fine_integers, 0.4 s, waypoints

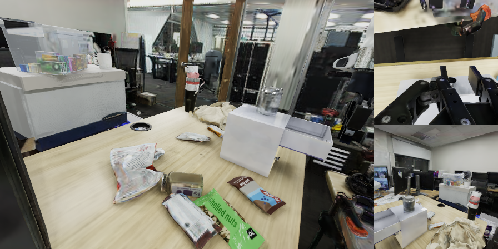R 174 -192 162, 2 13 -99, 14 98 13, 34. Camera 367 389 334, 38 -84 -39, -88 -45 10
17407,-19194,16170,2183,31167,2020,3356

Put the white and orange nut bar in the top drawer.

17590,-19340,16177,2131,31190,2140,3348
